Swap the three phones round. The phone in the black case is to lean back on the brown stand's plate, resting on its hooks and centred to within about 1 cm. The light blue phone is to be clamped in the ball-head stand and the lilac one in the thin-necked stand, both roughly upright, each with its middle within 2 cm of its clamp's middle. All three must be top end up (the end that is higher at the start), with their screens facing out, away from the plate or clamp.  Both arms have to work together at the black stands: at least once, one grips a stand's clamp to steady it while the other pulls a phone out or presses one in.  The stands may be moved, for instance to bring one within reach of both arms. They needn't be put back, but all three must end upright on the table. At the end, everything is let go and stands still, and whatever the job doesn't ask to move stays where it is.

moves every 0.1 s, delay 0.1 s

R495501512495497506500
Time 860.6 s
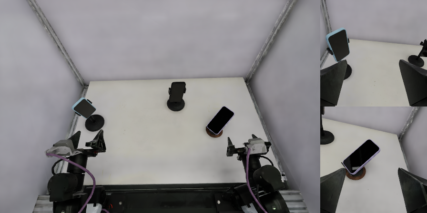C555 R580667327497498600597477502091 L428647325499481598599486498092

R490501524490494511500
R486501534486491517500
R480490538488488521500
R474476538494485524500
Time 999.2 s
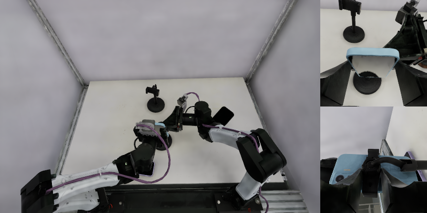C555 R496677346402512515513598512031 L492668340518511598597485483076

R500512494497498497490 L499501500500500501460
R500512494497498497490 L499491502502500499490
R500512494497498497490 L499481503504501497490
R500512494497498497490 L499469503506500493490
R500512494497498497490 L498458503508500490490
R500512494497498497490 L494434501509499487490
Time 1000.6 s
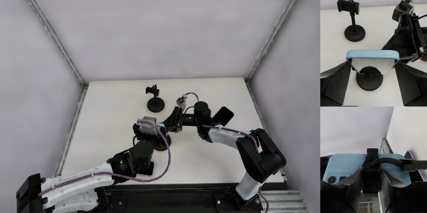C555 R495676344401511513512598514030 L492664338522516596597491479076

R502513498495500496490 L492427505513494477490
R502513498495500496490 L492428505513494477490
R502513498495500496490 L492428505513494477490
R503513498495500496490 L490413504512494478490
R503513499495500496490 L491415505512494478490
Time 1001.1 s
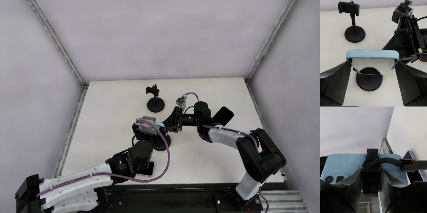C555 R495676344401511513512598514030 L492662338523515596597491479076

R503513499495500496490 L491416505512494478490
R503514498495500496490 L491421505513494476490
R502514498495500496490 L491425505513494475490
R502514498495500496490 L491426505513494475490
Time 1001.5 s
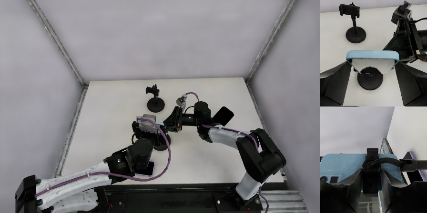C555 R495676344401510513512598514030 L492659338523516596597493478076

R503514498495500496490 L492427505513494476490
R503513498495500496490 L489412504512494476490
R503513498495500496490 L490413504512494476490
R502513498495500496490 L490414504512494476490
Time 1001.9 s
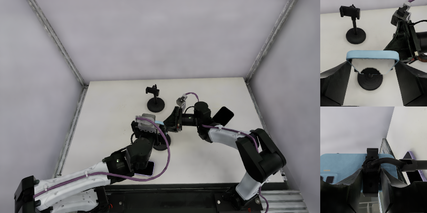C555 R495676345401510513512598514031 L491657338523516596597492478076

R503514498495500496490 L490422504513493475490
R503515498495500496490 L490425504513493475490
R503514498495500496490 L490426504513493475490
R502513498495500496490 L488411503512494476490
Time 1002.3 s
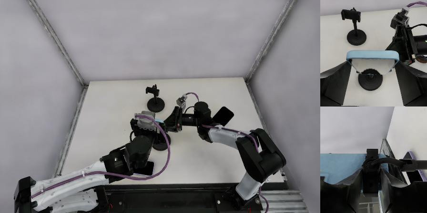C555 R495676345401510513512598514031 L491654337522516596597493478076

R503514497495500496490 L488412503512494476490
R503513498495500496490 L488413503513494475490
R503515498496500495490 L488421504513493475490
R503516498496500495490 L488424504513493474490
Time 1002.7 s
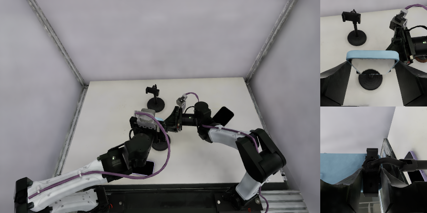C555 R495676344401510513512598513031 L491651337523517596597494478076

R503515498496500495490 L488425504513493474490
R503513498496500496490 L489428504513493475490
R503513498496500496490 L489429504513493475490
R503513498496500496490 L487412503513493475490
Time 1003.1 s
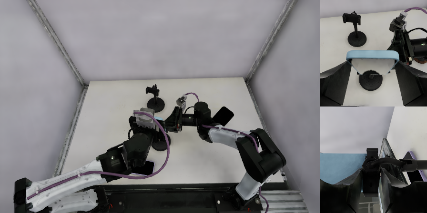C555 R495676345401510513512598513031 L491650337523517596597493478076

R503513498496500496490 L487412503513493475490
R503513498496500496490 L487414503513493475490
R503515498495500495490 L487424504512493475490
R503514498495500496490 L487430504512493475490
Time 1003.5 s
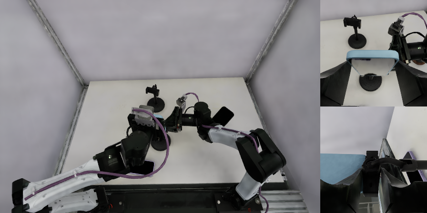C555 R495676345402510514513598514031 L490636337523509597596485478076

R502513497495499496490 L489463503507494485490
R503513497495499496490 L498488504503497493490
R503513497495499496490 L503496504501498496490
R503513497494499496490 L505497504501499496490
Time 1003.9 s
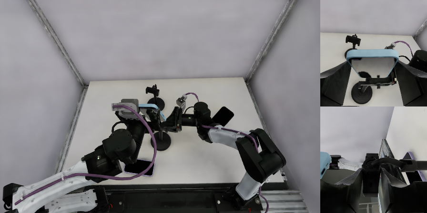C555 R495676345402510514512598514030 L486628337519501598596477482076

R502512497494499496490 L505497504501499496490
R502512497494499496490 L506497504501500496490
R502513497494499496490 L506497503501500496490
R503512498494500496490 L506497503501500496490
R503512498494500496490 L506497503501500496490
R503512498494500496490 L506497503501500496490
R502513497494499496490 L506497503501500496490
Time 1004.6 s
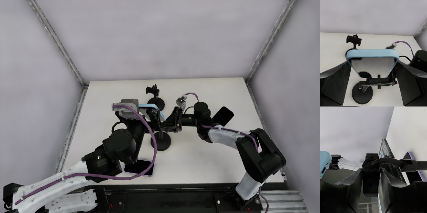C555 R495676345402510514512598515030 L486628337519501598596477482076

R502512497494499496490 L505497503501500496490
R502512497494499496490 L503497502501500496490
R503513497494499496490 L501497501500500497490
R503512498494499496490 L501498501
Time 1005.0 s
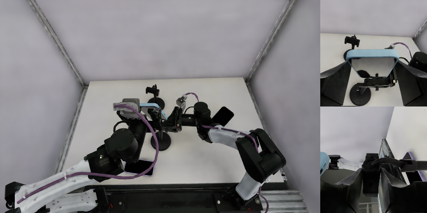C555 R495677345402510514512598515030 L487627338519500598595476482076

R503512498494499496490
R502513497494500496490
R502513497494499496490
R502513497494499496490
R503512498494499496490
R503513498494500496490
R503513498494500496490
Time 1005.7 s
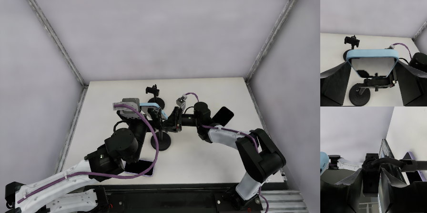C555 R495677345402510514512598515030 L487627338518500598595475482076

R502513497494499496490
R503512497494499496490
R503512497494499496490
R503513498494500496490
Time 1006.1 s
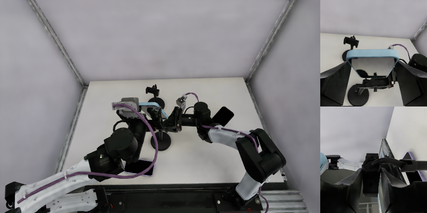C555 R495677345402510514512598515030 L487627338518500598595474482076

R502513497494499496490
R502509497494499496490
R502505497494499496490
R503501498494500496528
R503498498494500496528
R503498497495500496527
R502490499
R501484500
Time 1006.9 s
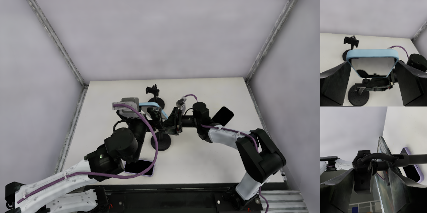C555 R495680344402516513517598509058 L487627338518500598595474482076

R501484500
R512482502500500502533
R523480504500500502533
R533477507501500502524 L507500513500505505490
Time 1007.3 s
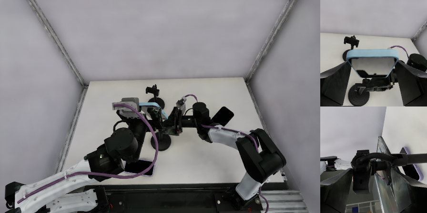C555 R496681344402517513519598508078 L487627338518500598595474483076

R538471508503499503500 L514500526499509510490
R531469503504498504500 L517499529499511512490
R524470508503497505500 L523507530498516514490
R519472516502498506500 L525515528497520516490
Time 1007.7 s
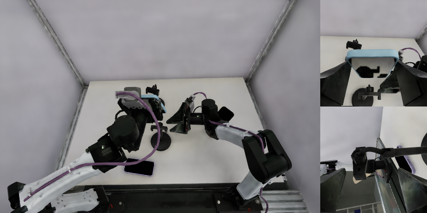C555 R507681348403519515520598506091 L488626346519503598596479482076

R516474520502498506500 L522516526497520514490
R509477533502500506500 L519521527497520514490
R501481540500500507500 L518523525497521512490
R496482545499501508500 L515524526497522511490
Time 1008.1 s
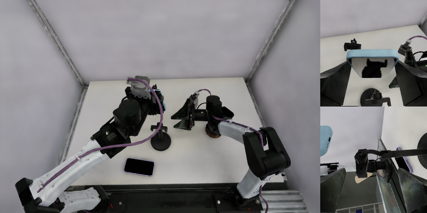C555 R511681356403517516518598503091 L491634358532513594595492469076

R496481548499502509500 L511526527497521510490
R497478549500503509500 L508526525498522508490
R497474551501504509500 L507526523498522507490
R498472538502503508500 L509516514500518504490
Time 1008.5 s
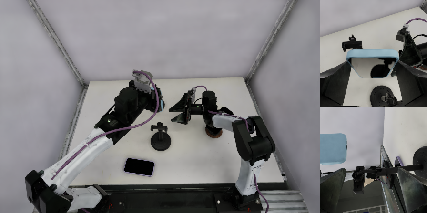C555 R508685369403514518514599497091 L489645369543524587590497456076

R499473538502503508500 L506516513500518503490
R499475541501504508500 L504517513501519501490
R498476551501505509500 L499521518501520501490
R500477541501504507500 L498516516502515500490
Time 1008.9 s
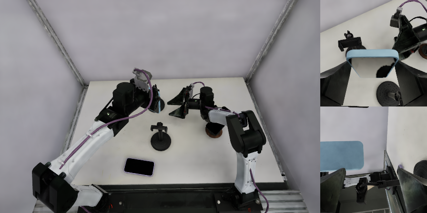C555 R506685377403511519510599495091 L487652373552530580585497447076

R500477540500504507500 L498519514502517500490
R500475541500505507500 L497519511502519499490
R499474547501505508500 L494521512502520498490
R501477540500505507500 L493519511502516498490
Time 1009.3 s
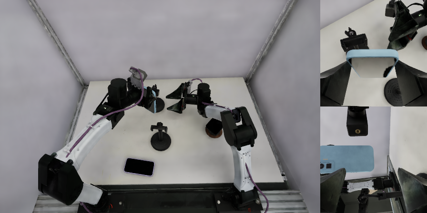C555 R504687390403508522506599492091 L481660380560534572578494438076

R502478535499505507500 L503514507503514499490
R503476531500504506500 L513507502504513498490
R502472531502504506500 L516502501505511498490
R503472528502504506500 L514500502505509498490
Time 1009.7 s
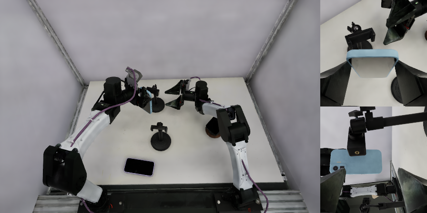C555 R503689398403506524503599489091 L479666383565535567574491433076

R504474524501504505500 L513497503506507498490
R504475521500503505500 L512494503506507498490
R504475520501503505500 L511493503507506498490
R504475520501503505500 L511492503506506499490
